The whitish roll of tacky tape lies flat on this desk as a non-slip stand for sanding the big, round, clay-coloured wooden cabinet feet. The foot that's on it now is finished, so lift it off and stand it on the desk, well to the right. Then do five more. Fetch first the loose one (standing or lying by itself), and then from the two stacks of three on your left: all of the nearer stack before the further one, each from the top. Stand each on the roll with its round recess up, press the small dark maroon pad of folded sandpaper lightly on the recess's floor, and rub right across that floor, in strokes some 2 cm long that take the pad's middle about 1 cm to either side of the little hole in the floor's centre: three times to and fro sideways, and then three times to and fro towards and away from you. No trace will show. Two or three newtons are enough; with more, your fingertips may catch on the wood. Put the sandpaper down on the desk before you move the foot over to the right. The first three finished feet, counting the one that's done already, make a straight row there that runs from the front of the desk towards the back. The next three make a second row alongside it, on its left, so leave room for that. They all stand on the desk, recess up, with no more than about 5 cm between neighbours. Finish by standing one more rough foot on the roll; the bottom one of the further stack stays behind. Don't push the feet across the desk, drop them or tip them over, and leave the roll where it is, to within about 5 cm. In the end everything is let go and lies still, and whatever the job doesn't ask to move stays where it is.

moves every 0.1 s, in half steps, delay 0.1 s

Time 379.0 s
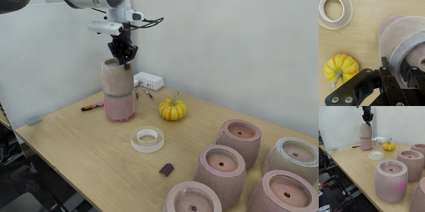C532 R464578449500600499416501555023e428497335

R500492500502498500478
R500482500
R500468500
R500454500
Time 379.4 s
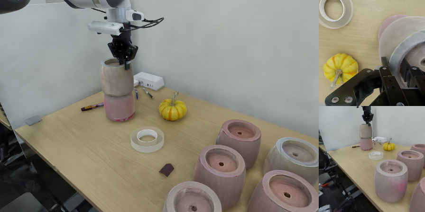C532 R464578449500600499416501554023e428497335

R500454500
R500454502
R499458506
R496460507
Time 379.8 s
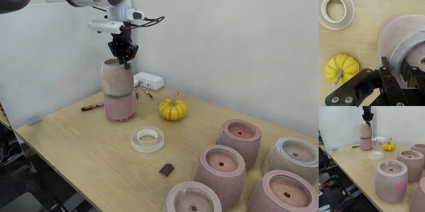C532 R464577448500600498416501554022e428497335

R497466505
R495474503
R496486499
R496498497
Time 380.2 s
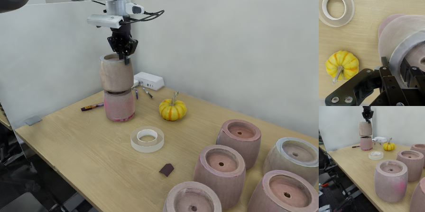C532 R464572449501600500416501554022e428497335

R498504498
R498508500
R498508500
R498508500
R498508500
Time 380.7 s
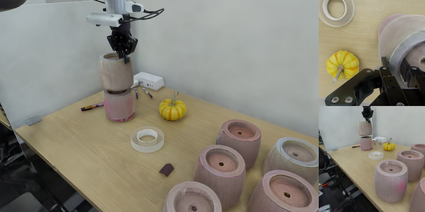C532 R464572449501600500416501554022e428497334

R509504487
R520502473500502502490
R534498452
R546492434502502500490
